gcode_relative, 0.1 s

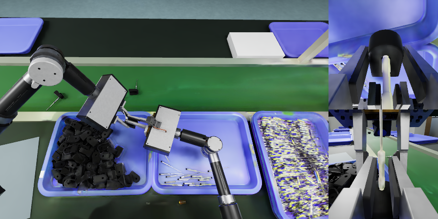R 468 16 147, 30 95 1, 95 -30 -1, 9. L 472 29 124, -14 -42 -90, 95 -30 0, 26. Camera 253 -92 630, 47 -2 -88, -1 -100 2

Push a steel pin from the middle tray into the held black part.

T1 G91 G1 X-2.8 Y-9.8 Z-1.1 A0.0 B0.0 C0.0 S10.1
T2 G91 G1 X5.0 Y9.2 Z0.9 A0.0 B0.0 C0.0 S0.0
